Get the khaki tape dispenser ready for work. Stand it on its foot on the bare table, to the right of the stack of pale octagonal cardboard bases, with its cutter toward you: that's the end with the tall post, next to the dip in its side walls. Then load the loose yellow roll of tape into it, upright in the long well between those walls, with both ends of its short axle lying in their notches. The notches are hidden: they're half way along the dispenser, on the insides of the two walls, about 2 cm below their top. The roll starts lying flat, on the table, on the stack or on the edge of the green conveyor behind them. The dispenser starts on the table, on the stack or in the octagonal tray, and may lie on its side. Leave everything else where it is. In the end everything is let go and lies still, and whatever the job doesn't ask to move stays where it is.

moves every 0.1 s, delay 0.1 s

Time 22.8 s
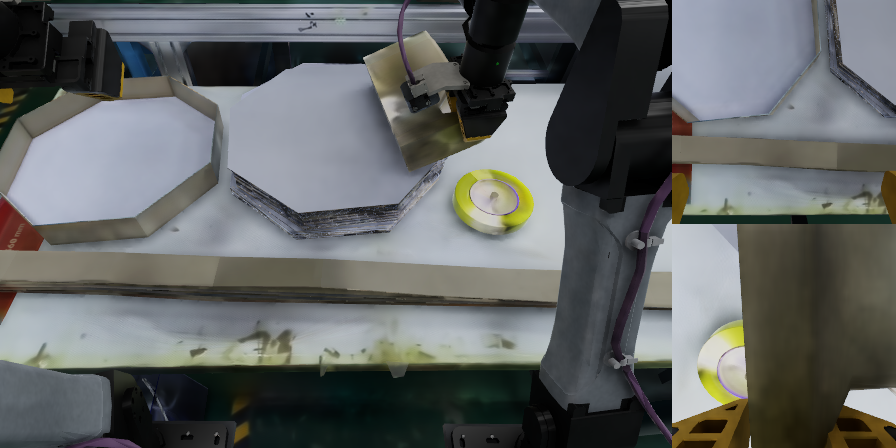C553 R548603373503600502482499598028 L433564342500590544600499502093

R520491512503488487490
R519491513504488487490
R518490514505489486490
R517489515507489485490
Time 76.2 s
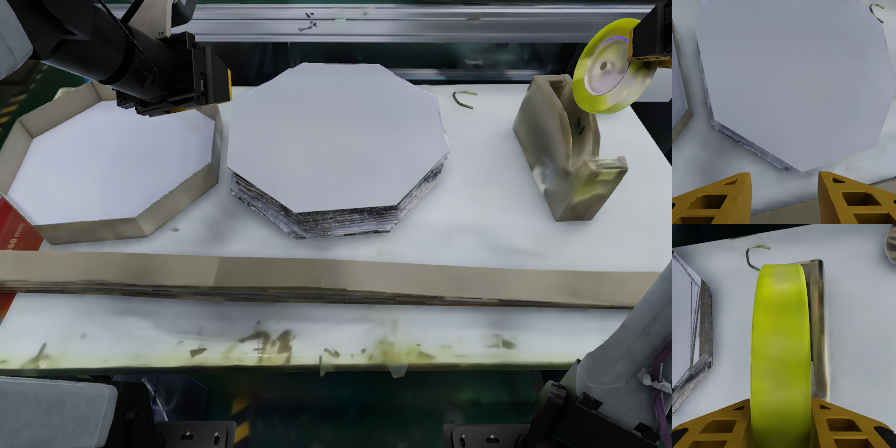C553 R599577380478582553597524503021 L465576357536575556593467485029

R502518496496499503490
R502516496497499503490
R502514497497499503490
R502514497497499503490
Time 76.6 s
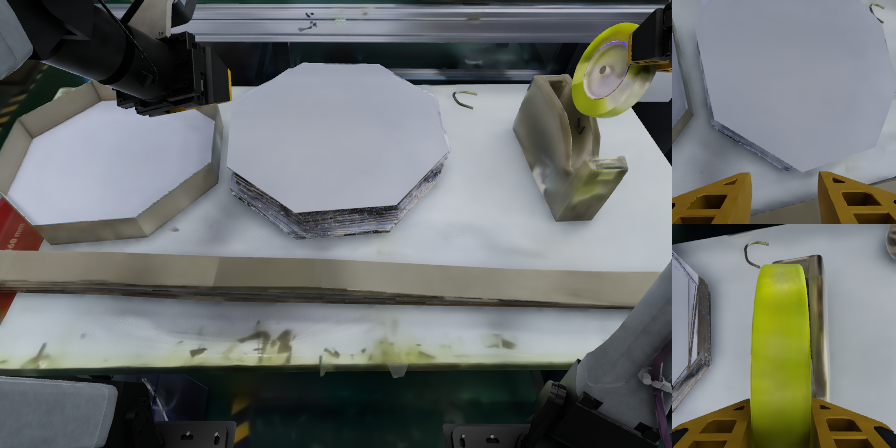C553 R600579380478582552597525503021 L465576357536575556593467485029

R501512497498499503490
R500509498498499503490
R498504500
R498499501
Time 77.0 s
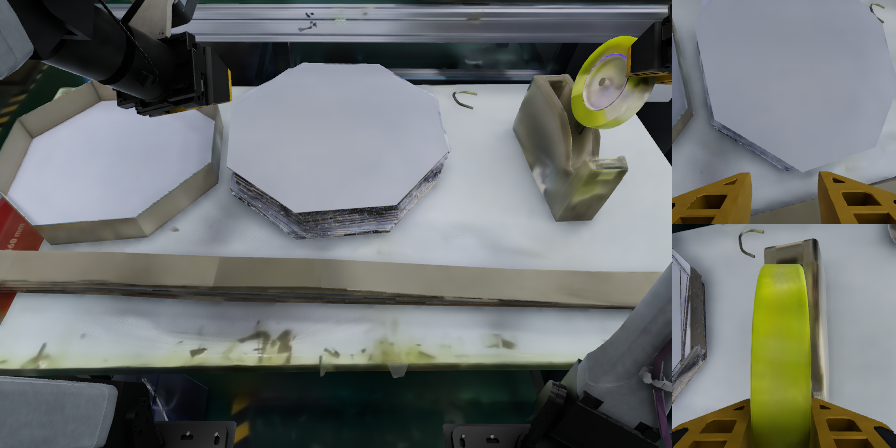C553 R601583379477584550597526502021 L465577357536575556593467485029

R497497501
R497496501
R497496500
R498496500
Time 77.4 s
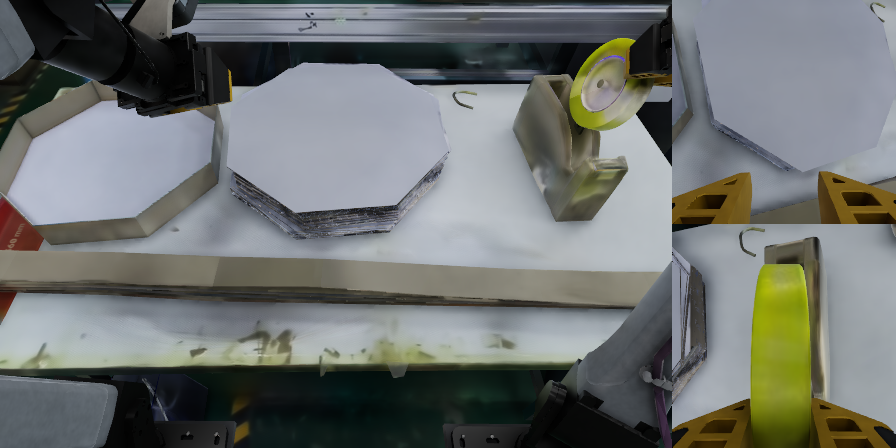C553 R600583379476583549596527502021 L465577357536575555593467485029

R498496500
R499497500
R499497500
R500497500
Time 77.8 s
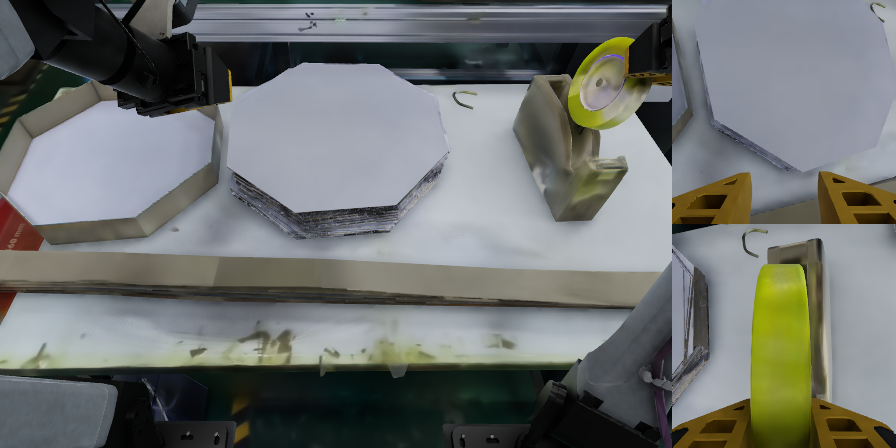C553 R600583379475583550596528503021 L465577357536575555593467485029

R500497500
R500498500
R499499499
hold
hold
